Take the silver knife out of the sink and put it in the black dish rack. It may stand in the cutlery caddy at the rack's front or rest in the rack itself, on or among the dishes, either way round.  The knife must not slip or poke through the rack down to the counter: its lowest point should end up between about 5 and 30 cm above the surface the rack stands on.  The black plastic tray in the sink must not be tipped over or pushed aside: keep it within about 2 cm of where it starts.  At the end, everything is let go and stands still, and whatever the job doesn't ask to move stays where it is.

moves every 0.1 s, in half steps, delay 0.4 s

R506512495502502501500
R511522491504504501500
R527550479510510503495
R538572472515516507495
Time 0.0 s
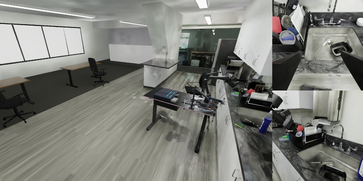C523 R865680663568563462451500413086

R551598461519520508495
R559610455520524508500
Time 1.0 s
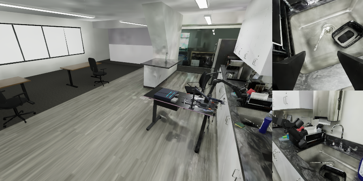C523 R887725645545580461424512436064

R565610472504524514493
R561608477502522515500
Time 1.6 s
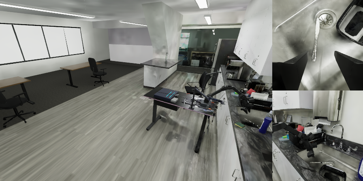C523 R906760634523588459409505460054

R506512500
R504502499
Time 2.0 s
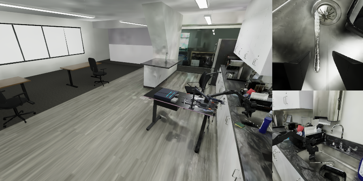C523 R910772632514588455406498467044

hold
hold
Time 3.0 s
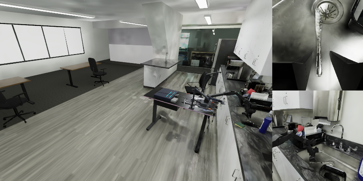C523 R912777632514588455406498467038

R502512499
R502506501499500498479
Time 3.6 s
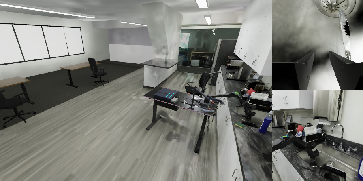C523 R914785631516588455406499465023

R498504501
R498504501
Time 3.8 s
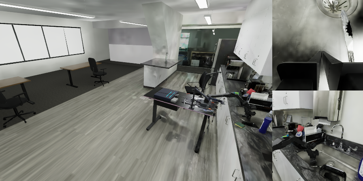C523 R914785631516588455406499465002

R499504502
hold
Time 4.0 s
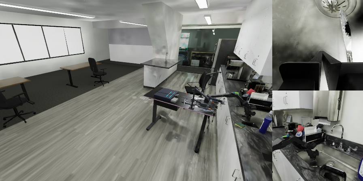C523 R914785631516588455406499465000

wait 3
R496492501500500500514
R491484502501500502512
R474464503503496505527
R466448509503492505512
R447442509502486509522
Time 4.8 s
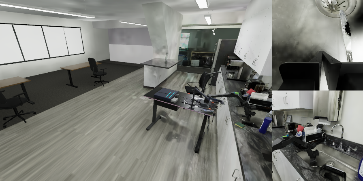C523 R914785631516588455406499465001

R433446507503482511511
R436462510505482510512
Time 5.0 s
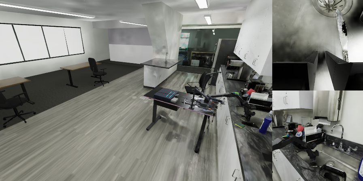C523 R911784632513589456406497465019

R447472509506486508500
R465482506503490505500
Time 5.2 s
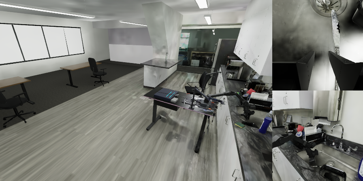C523 R906778633513590458408495461034

R480488504501494502500
R494492500
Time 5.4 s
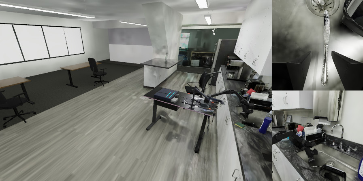C523 R898775634511591460411491455043

R502494499
R502492499
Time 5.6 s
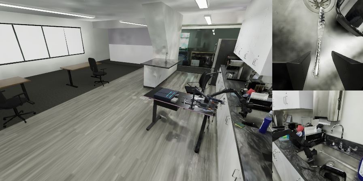C523 R894774634510592463413490452045

R503492497
R504492499
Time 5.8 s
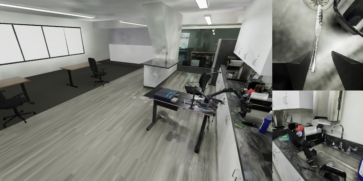C523 R893773635510592463414490450045

R503490497
R503492497
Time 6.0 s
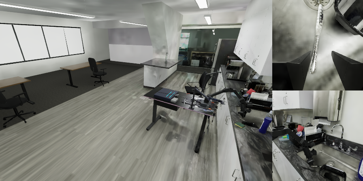C523 R893773635510592463414490450045

hold
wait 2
R508508494501498498496
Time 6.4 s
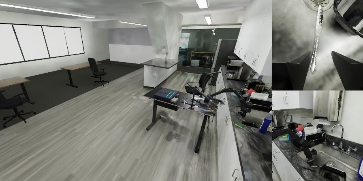C523 R893773634510592463414490451045

R516518490501500496500
R521540485502500494495
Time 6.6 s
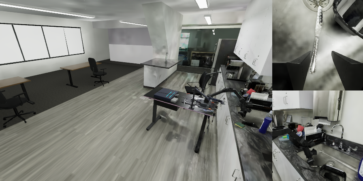C523 R893773634510592463414490451045

R524556482504500495500
R516552488
R509538492
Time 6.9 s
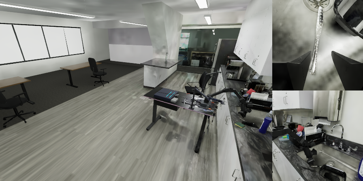C523 R894774634512592463413491451037

R503522497
R502514499
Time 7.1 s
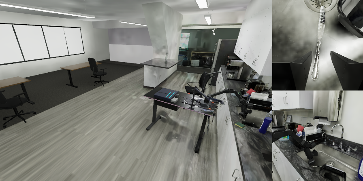C523 R897780632513592464413493451039

R500508500501500498481
R500504500501500498482
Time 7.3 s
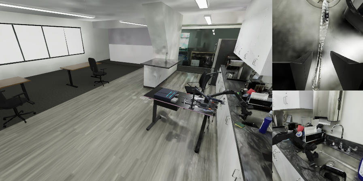C523 R897784631513593465413494451039

R499506502500500500486
R498504501
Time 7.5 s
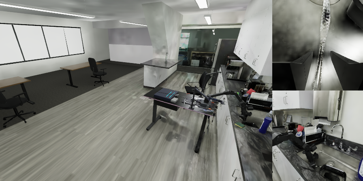C523 R897785631514593465413494451039

R499504502500500500481
R498504499500500500490
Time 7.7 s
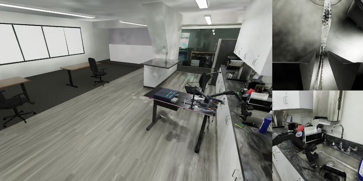C523 R898785631515592465413495451013

R496506501501500502492
R498502499499500502492
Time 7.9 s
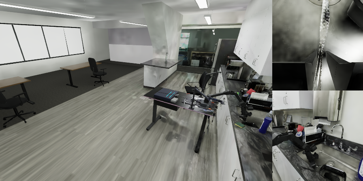C523 R898785631515592464413495451010

R498502499500500500492
R498502501
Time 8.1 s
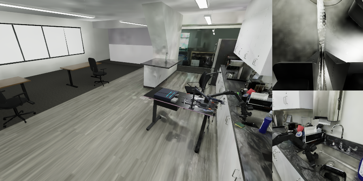C523 R898785631515592464413495451008

hold
hold
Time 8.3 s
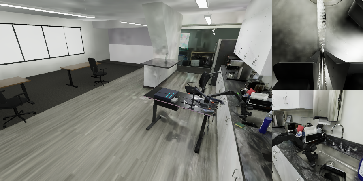C523 R898785631515592464413495451008

hold
hold
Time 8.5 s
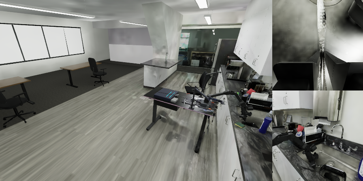C523 R898785631515592464413495451008

hold
hold
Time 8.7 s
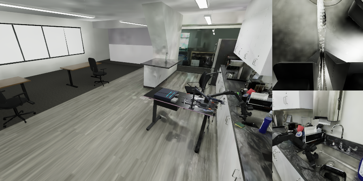C523 R898785631515592464413495451008

hold
R498488501
R495480503
R493450502500502500492
R494424500
R495386496498508493492
R493368494498510491492
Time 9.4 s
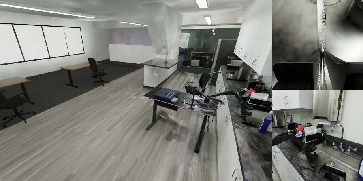C523 R896785632513593465413494451008

R495354494498514487492
R498348493496516484492
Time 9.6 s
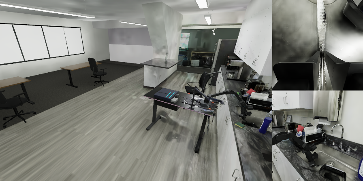C523 R895778632513593465413494451008

R502348499497518482492
R505346506498520479492
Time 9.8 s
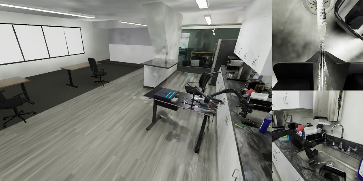C523 R894766631513593465411495454008

R510346516497520474492
R513348525498518472492
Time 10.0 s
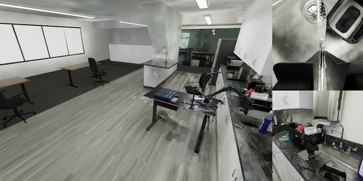C523 R894752630516592463409499459008

R518352539499516470492
R517356547499516468492
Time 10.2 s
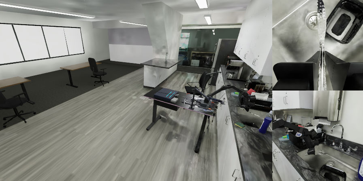C523 R894737631518591462406504466008

R520362565500514465492
R522368571503514461492
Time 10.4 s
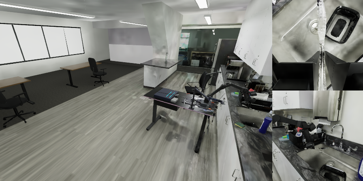C523 R895723633523588460405512472008

R525376585506510460492
R527382592506508460492
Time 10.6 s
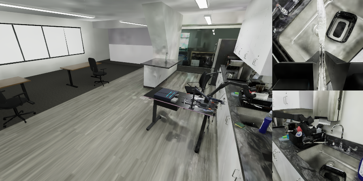C523 R897709637530586458405522477008

R529392605510504459492
R529398611513502458492
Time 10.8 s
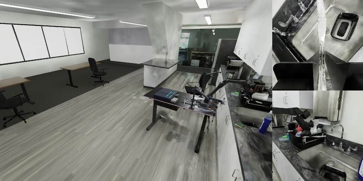C523 R900697645538582457408533482008

R529408617517498457492
R532414622521496458492
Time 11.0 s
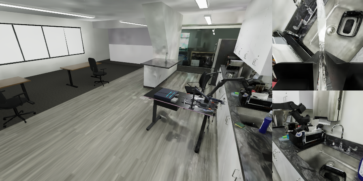C523 R902685654547577458412546485008

R533424627525496459492
R532430631529496459492
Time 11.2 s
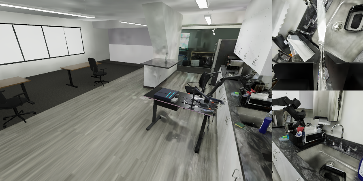C523 R905676665557572461419557489008

R534444636535494460492
R536454636539494462492
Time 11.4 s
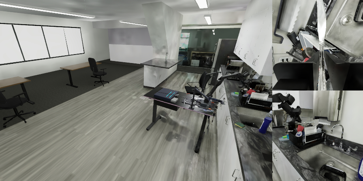C523 R909668677567566466428569492008

R539464639545496463492
R542476638550498465492
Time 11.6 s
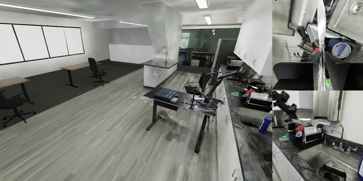C523 R912662690575560473438578499008

R547498629559502470492
R550516619566504474492
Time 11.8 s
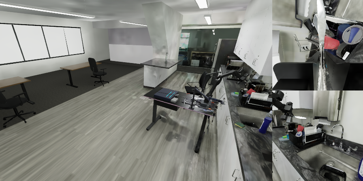C523 R916658704583553482448585508008

R552538591568512481492
R551548566569518487492
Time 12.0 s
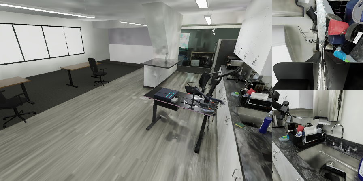C523 R920656718589545491458588523008

R549552531562524494492
R543550515557526498492
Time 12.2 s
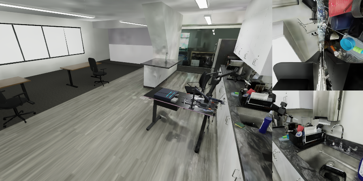C523 R925659730592539498465584543008

R536534505546522501492
R529522502537518503492
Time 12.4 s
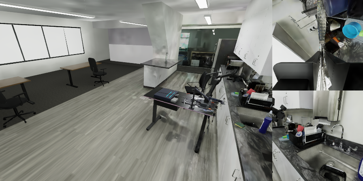C523 R931665737593535501472572563008

R518504503525512501492
R511496503515508498492
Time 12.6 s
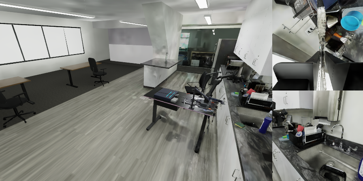C523 R936672739593536499479558578008

R506492502505504497492
R499490502
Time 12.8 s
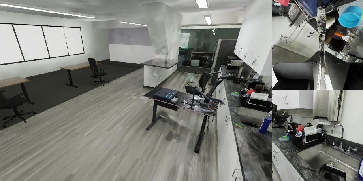C523 R939675739592538497483547586008

R498486501
R497490503
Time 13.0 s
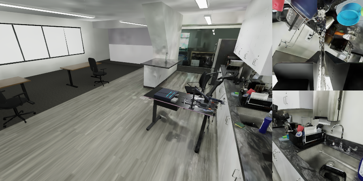C523 R940676739592539496486543589008

R498486501
R498488501
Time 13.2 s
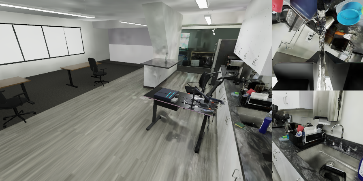C523 R940677739592539495487543589008

R498490499
R500492500
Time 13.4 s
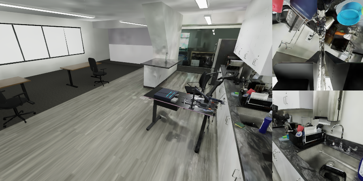C523 R940677739592539495486543589008

hold
hold
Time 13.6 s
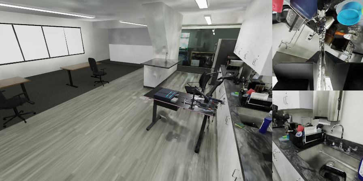C523 R940676739592539495487543590008

hold
R504510499501502504492
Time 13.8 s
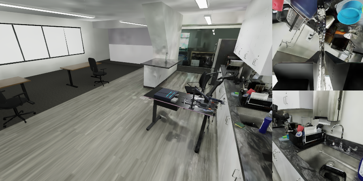C523 R940675739592538495487542590008

R509518498500502506492
R514542489498506512492
